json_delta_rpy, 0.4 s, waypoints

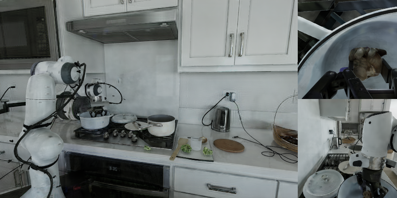R 373 433 89, -1 -2 -100, -99 15 0, 43. Camera 52 -815 476, 54 83 -16, 84 -55 -1

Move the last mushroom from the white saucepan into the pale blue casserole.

{"arm": {"position": {"x": 2.4, "y": 6.1, "z": -2.6}, "rotation": {"roll": 0.7, "pitch": 0.1, "yaw": 0.0}}}
